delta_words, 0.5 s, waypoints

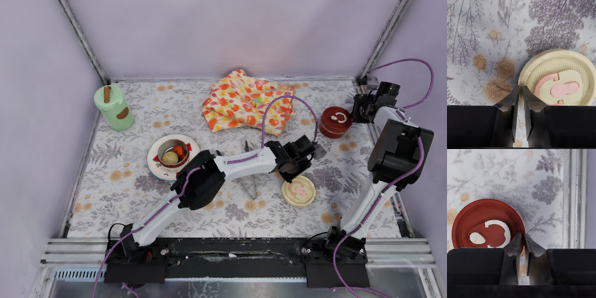R 482 856 663, -1 69 73, 100 2 0, 7. L 228 908 436, 48 85 24, 47 -1 -88, 8. Camera 937, -1 86 52, 100 2 0

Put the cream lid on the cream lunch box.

R down 1 tipaway 0 close 7 L left 4 up 51 away 4 ccw 2 tipleft 1 close 8
